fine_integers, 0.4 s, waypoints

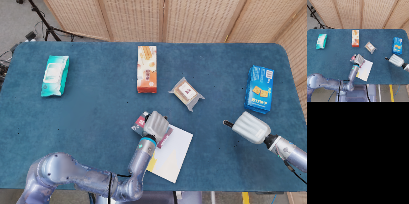R 426 -346 85, 9 19 -98, 45 87 21, 59, tips -30 83 127, -46 133 146, -40 75 88, -58 70 83, -71 71 70. L 422 -18 46, 7 12 -99, 83 -56 0, 96, tips 6 71 138, 17 156 145, 25 77 92, 37 78 76, 51 81 62. Camera 221 -24 843, 37 0 -93, 2 -100 0
42573,-34646,8496,7227,29929,3146,5909,-3032,8285,12695,-4563,13291,14639,-4012,7488,8841,-5776,7004,8325,-7114,7091,7014,42162,-1839,4573,-27056,-14433,-1841,9579,578,7145,13822,1672,15640,14515,2460,7693,9194,3725,7823,7621,5099,8124,6246

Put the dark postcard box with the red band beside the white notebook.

42578,-34622,8501,7222,29929,3154,6228,-3006,8350,12631,-4564,13210,14635,-4012,7488,8841,-5776,7004,8325,-7114,7091,7014,38033,-11225,4454,-29840,-8106,-2109,6160,578,7137,13825,1663,15683,14503,2460,7693,9193,3725,7823,7621,5099,8124,6246
